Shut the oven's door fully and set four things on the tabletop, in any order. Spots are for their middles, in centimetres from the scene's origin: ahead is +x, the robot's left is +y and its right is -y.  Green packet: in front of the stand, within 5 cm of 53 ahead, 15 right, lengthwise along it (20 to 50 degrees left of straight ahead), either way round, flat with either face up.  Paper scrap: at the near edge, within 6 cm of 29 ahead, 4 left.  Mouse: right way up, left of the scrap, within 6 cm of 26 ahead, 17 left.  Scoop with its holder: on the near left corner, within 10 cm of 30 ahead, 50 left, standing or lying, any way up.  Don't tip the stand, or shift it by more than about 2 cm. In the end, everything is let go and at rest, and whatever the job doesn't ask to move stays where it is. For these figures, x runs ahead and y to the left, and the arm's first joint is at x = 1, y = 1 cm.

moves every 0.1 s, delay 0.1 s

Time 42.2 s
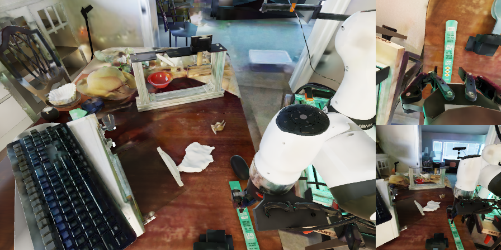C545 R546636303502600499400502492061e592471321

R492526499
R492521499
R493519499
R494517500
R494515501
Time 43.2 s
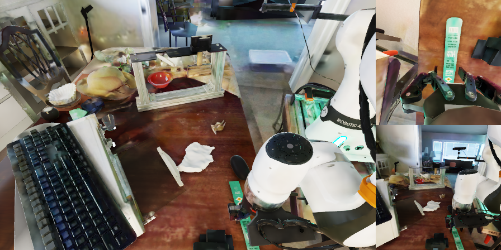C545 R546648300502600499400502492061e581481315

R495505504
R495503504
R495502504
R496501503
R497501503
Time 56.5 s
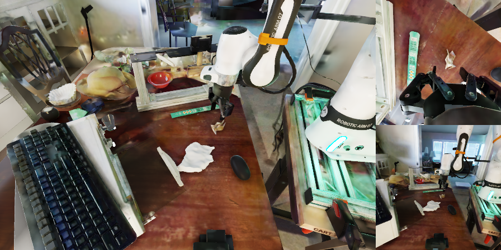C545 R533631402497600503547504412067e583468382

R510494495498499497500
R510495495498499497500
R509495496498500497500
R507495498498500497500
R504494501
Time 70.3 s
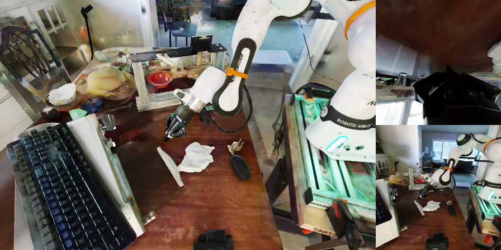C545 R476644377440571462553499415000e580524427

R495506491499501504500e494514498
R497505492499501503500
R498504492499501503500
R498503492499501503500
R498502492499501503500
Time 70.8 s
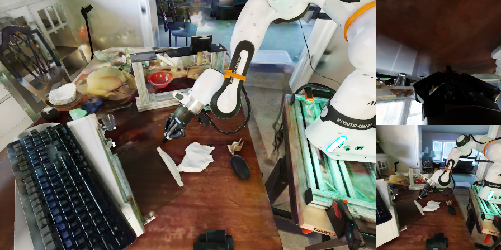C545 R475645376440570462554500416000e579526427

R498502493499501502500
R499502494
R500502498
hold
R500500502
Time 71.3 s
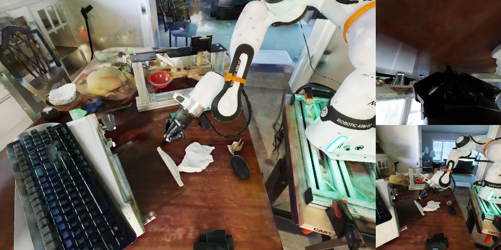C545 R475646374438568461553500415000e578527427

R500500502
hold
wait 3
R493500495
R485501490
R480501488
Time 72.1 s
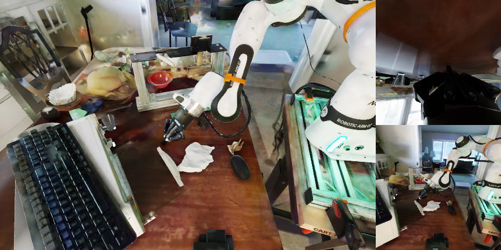C545 R474646374438568462553500415000e577528426

R478501487
R482496489
R486492492
R490484495
R493476497
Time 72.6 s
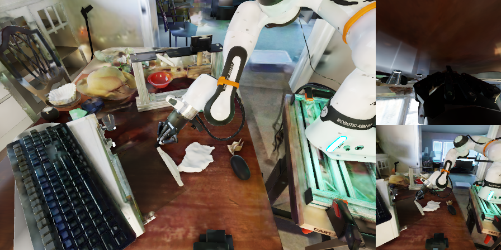C545 R467646370438569462554501416000e572527422

R492465496498501500500
R489453493
R483442489497501501500
R478433485497500502500
R474433479497500502500
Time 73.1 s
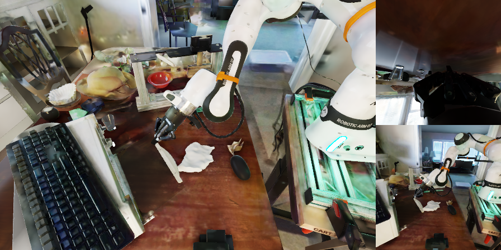C545 R464636369436567462552502415000e572522421

R474437476497499501500
R472446474497499500500
R469454472497499500500
R466463471
R463469470498500500500
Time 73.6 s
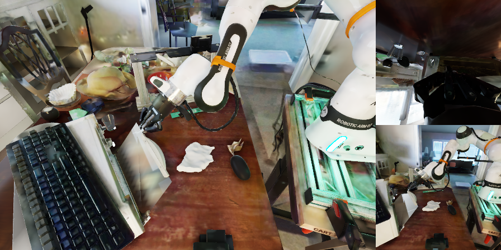C545 R454620363434564461552502415000e570514417

R469477474
R470483476
R473488480498500499500
R475491483e489504489
R480493486
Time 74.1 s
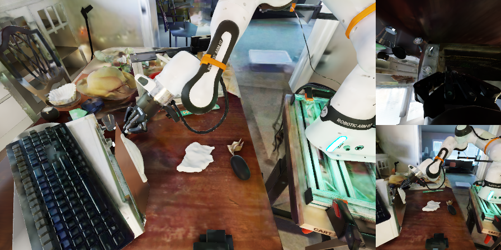C545 R443614355432562460552502415000e564512411

R482495488
R484497490
R485498491
R486498491
R486499491
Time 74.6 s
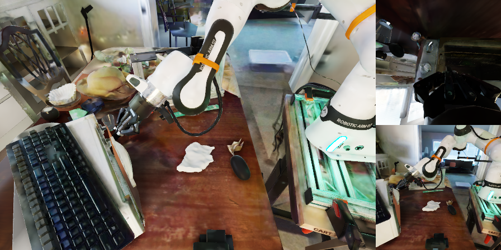C545 R438613352433562461551501414000e561512407

R486500492498498500500
R486501492e495512499
R488502494
R491502496
R493501497
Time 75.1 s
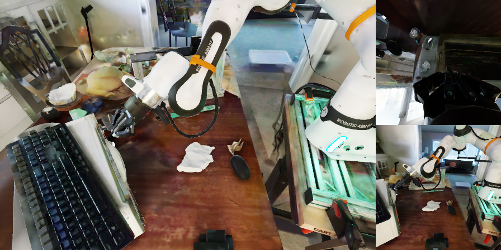C545 R436612350432562460552502415000e560513407

R493501497
R493501497
R493501497
R493501497
R493501497
R493501497
R493501497
R493501497
R493501497
R493501497
R505497505
R515494511
R521492515
R535481523498500498540
R546471529498500498540
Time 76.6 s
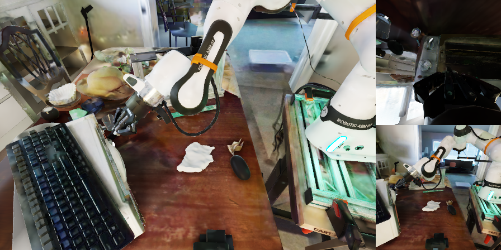C545 R438611353432561459552501415003e563512409

R540473523499499498540
R533480516500499498540
R523489506500499497540
R516494499500499497540
R512495498500499498540
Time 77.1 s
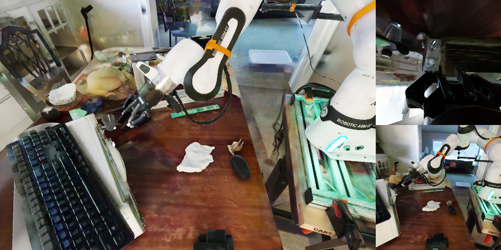C545 R446605359432561459552501414044e570508415

R509495500500499498539
R508496502500499498530
R506497504500500499521
R504499504500500499512
R503500502
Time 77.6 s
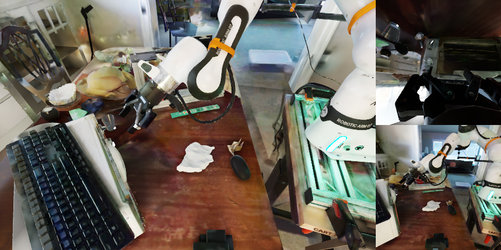C545 R448604358432561459552500415088e571506415

hold
hold
R498501498
R498501499
R498501500
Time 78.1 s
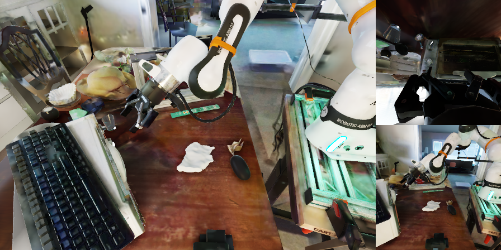C545 R449604358433562459552500415088e572505415

R498501500
R498501500
R498501500
R498501500
R498501500
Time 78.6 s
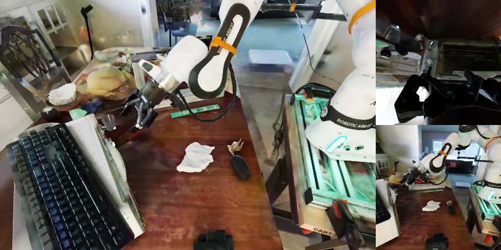C545 R449604358433562459552500415088e572505415

R498501500
R498501500
R498501500
R498501500
R498501500
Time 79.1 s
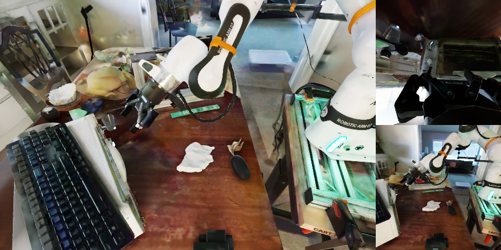C545 R449604358433562459552500415088e572505415

R498501500
done
